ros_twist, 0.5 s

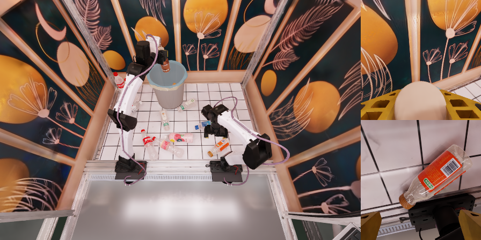R 150 -234 143, -8 -15 -99, -10 -98 15, 79. L 549 80 460, 90 -39 -20, -39 -92 2, 34. Camera -211 -42 954, 51 3 -86, 0 -100 -3

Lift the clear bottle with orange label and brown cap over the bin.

right_twist: {linear: {x: -0.001, y: -0.105, z: -0.013}, angular: {x: 0.27, y: 0.00, z: -1.10}}
right_gripper: {position: 0.080}
left_twist: {linear: {x: -0.003, y: -0.002, z: -0.001}, angular: {x: 0.01, y: 0.01, z: 0.00}}
left_gripper: {position: 0.029}
